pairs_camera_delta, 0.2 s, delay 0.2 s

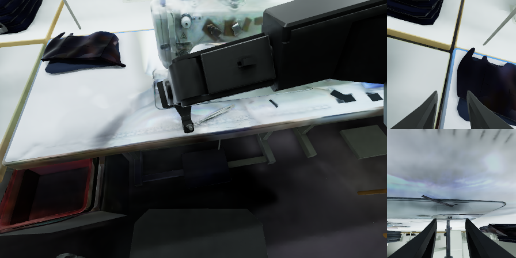R -51 -104 514, -19 -11 97, -96 24 -16, 37. L -556 -276 483, -13 -31 94, 92 -38 0, 39. Base. Camera 420, 0 -50 -87

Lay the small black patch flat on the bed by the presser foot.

R: position x=-4 y=+1 z=+9 rotation rx=-0.1 ry=+0.3 rz=-0.3 grip=-3 | L: position x=+0 y=+0 z=+0 rotation rx=+0.0 ry=-0.1 rz=-0.1 grip=+1 | base forward=+0 left=+0 turn_left=+0.0
